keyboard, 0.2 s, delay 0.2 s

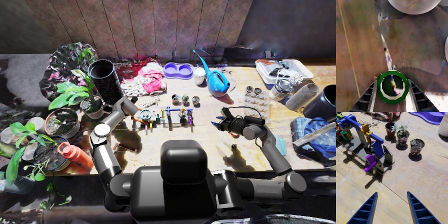R 304 983 520, -52 64 57, 74 0 68, 45. L -362 1128 591, -50 86 10, 20 1 98, 45. Camera 1154, 1 86 51, 100 -1 0

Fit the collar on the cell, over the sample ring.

R> x1 L> r22 x45
